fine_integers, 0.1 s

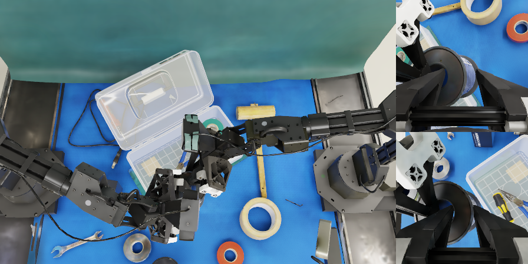R -47 4 232, -19 63 -76, 97 0 -24, 23. L -109 5 229, 23 -60 -77, -94 8 -34, 39. Camera -282 2 1018, 40 -2 -91, -2 -100 2
-4747,374,23224,-18232,-16697,-3996,2277,-10852,517,22875,17554,-21329,9530,3895

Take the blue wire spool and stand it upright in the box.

-4951,286,23245,-18174,-16728,-3966,0,-10637,411,22894,17660,-21278,9554,3974
